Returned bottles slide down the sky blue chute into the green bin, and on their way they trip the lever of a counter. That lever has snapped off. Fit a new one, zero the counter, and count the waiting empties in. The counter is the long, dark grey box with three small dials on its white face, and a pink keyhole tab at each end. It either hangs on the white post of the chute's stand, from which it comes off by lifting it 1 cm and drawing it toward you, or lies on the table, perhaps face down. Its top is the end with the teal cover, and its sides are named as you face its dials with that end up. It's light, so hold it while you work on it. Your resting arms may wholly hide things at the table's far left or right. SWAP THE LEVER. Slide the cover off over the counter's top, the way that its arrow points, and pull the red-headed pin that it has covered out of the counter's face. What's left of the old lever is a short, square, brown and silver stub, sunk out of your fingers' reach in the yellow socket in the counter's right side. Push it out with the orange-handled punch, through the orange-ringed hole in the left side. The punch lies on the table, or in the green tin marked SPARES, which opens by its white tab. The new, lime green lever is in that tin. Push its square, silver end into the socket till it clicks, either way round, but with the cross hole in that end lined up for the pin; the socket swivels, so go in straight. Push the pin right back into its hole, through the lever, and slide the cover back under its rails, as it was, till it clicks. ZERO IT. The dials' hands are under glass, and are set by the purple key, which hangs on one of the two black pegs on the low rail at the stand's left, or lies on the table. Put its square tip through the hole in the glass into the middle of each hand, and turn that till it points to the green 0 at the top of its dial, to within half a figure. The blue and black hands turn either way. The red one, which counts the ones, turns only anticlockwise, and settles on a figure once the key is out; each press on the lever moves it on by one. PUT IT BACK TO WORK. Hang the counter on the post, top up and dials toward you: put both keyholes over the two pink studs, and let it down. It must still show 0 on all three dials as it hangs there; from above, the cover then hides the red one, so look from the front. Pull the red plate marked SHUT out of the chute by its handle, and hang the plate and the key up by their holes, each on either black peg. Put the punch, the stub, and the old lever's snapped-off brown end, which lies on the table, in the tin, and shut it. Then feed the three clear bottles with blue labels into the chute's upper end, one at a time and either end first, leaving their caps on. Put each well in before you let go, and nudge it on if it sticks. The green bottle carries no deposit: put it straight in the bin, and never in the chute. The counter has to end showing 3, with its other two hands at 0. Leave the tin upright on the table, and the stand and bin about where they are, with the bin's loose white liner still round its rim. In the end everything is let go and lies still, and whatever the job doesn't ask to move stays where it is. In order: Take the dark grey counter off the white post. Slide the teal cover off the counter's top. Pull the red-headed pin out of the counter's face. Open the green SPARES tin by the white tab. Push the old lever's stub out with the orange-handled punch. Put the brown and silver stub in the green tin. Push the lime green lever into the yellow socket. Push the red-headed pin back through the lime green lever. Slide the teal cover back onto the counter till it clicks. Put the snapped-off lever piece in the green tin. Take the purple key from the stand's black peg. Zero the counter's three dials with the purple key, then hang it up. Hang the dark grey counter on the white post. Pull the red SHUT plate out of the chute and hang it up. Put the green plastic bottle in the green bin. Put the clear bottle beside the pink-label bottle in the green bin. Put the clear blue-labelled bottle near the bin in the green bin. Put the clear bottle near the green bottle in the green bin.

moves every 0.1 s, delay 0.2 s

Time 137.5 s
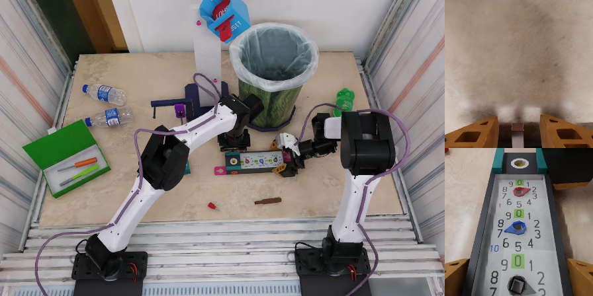C561 R540737372414551495494500600068 L509741383498600509600501505027

R501502501 L500498501
R501502501 L500497501
R501502501 L500496502
R500502501 L500496502
R500502501 L500496502
R501502501 L501496502
R501502501 L501496502
R501502501 L501496502
R501502501 L501497502
R501502501 L501497502
R500502501 L501497501
R500502501 L501498500
R501502501
R501502501
R501502501
